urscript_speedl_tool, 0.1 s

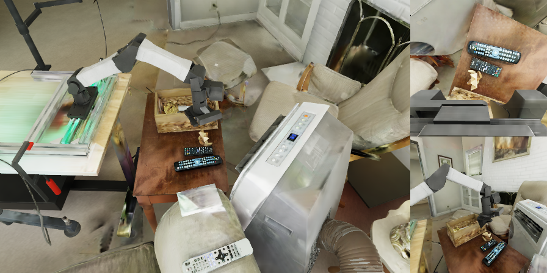R -32 798 823, 6 99 -8, -90 2 -43, 56. Camera 943, 0 74 67, 100 0 0

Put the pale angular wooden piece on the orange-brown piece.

speedl(in_tool([0.000, 0.000, 0.000, 0.00, 0.00, 0.00]), a=5)
rq_move(63)
